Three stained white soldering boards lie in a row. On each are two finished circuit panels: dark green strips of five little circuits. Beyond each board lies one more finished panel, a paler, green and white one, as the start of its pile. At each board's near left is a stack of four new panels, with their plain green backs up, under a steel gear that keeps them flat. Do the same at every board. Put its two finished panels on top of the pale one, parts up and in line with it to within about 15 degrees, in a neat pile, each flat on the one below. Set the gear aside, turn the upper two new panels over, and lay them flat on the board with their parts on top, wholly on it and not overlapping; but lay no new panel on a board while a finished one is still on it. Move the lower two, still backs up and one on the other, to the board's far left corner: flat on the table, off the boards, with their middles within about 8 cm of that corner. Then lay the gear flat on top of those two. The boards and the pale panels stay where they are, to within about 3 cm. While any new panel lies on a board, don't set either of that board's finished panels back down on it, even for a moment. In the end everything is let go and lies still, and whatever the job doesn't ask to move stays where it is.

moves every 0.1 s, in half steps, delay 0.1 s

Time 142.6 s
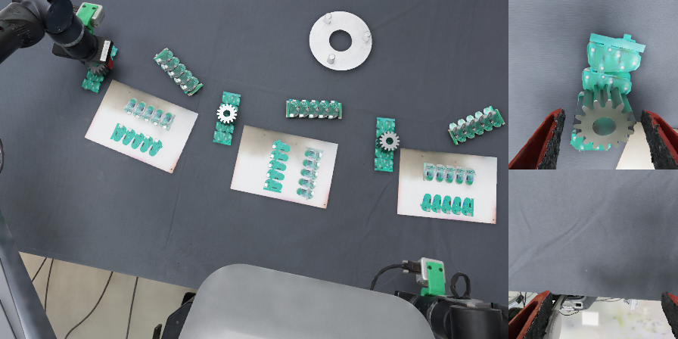C582 R571713215493600499598507479070 L416724341500600501598500480054

L499506494
L499504496
L502504498
L502500498
L499496496
L502470491
L505444487
L510446461500500500515
L516462433502498498515
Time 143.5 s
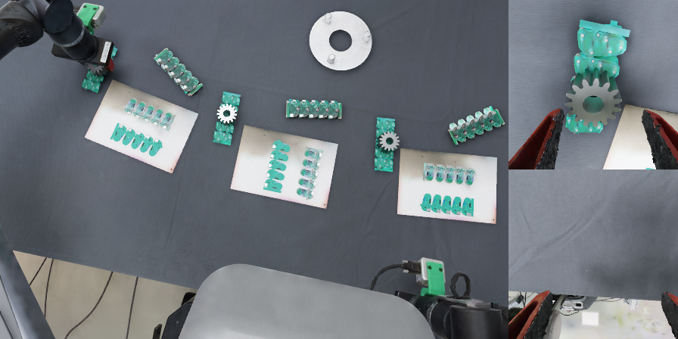C582 R571713215493600499598507479070 L418719338500600500598500479058

L525484395500502498508
L524492374
L526498362498502498500
L528500361
L528500361
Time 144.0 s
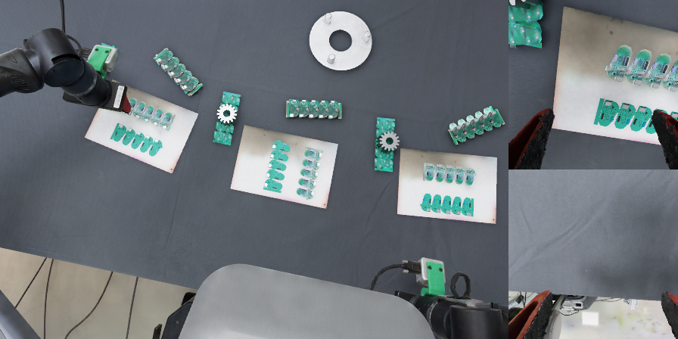C582 R571713215493600499598507479070 L428714311502600500598498480069

L532498360498502498500
L534498362
L534498362498502498500
L536500360495504497500
L538500359495504497500
